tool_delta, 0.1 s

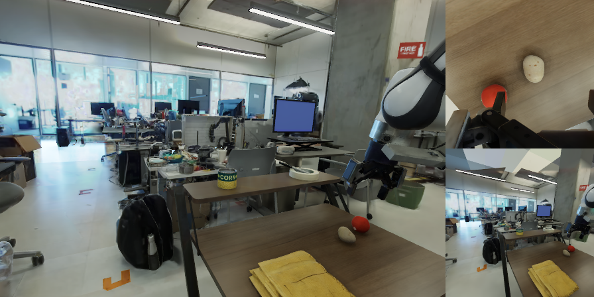R 415 228 583, -10 98 15, -99 -10 -3, 89. Camera 385, 1 18 98, 100 -4 0

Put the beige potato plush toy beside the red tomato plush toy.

R498500500500501501500
